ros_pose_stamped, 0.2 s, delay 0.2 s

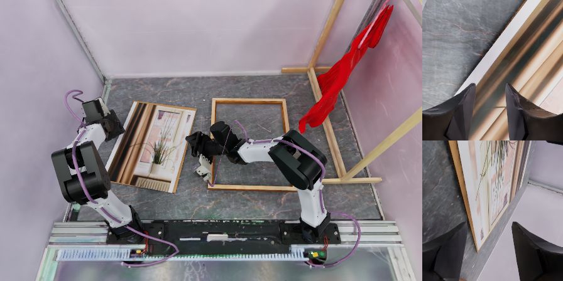R 333 115 65, 16 86 -49, 9 48 87, 55. L 391 425 66, 61 14 -78, 43 -88 18, 37. Camera -163 10 952, 50 3 -87, 0 -100 -3
right_pose: {position: {x: 0.3331, y: 0.1152, z: 0.0654}, orientation: {x: 0.078, y: 0.860, z: 0.502, w: 0.045}}
right_gripper: {position: 0.0546}
left_pose: {position: {x: 0.3914, y: 0.4246, z: 0.0656}, orientation: {x: 0.912, y: 0.240, z: 0.332, w: 0.009}}
left_gripper: {position: 0.0368}

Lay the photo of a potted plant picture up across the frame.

right_pose: {position: {x: 0.3295, y: 0.1260, z: 0.0624}, orientation: {x: 0.079, y: 0.851, z: 0.517, w: 0.045}}
left_pose: {position: {x: 0.3978, y: 0.4406, z: 0.0762}, orientation: {x: 0.904, y: 0.227, z: 0.363, w: 0.016}}
left_gripper: {position: 0.0367}
